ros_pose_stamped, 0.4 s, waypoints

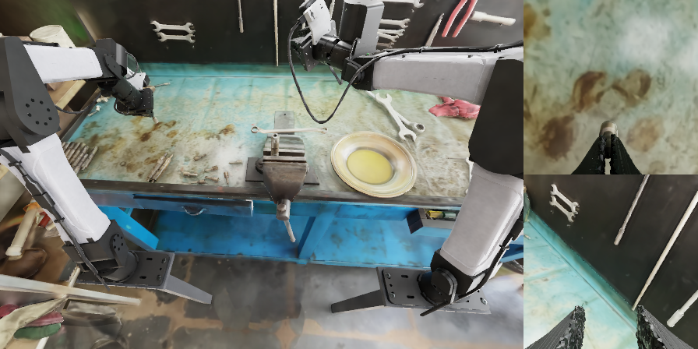R 531 -38 289, 77 63 -13, 63 -70 34, 35. L 464 428 87, 41 2 -91, 16 -99 5, 6. Camera -87 2 563, 56 6 -83, 7 -100 -3
right_pose: {position: {x: 0.5309, y: -0.0385, z: 0.2888}, orientation: {x: -0.653, y: -0.373, z: -0.649, w: 0.111}}
right_gripper: {position: 0.0354}
left_pose: {position: {x: 0.4645, y: 0.4278, z: 0.0869}, orientation: {x: 0.974, y: 0.084, z: 0.211, w: 0.007}}
left_gripper: {position: 0.0060}

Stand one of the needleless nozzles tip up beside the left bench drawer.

right_pose: {position: {x: 0.5365, y: -0.0368, z: 0.2732}, orientation: {x: -0.658, y: -0.380, z: -0.640, w: 0.116}}
right_gripper: {position: 0.0363}
left_pose: {position: {x: 0.4742, y: 0.4391, z: 0.0423}, orientation: {x: 0.974, y: 0.092, z: 0.207, w: -0.015}}
left_gripper: {position: 0.0000}
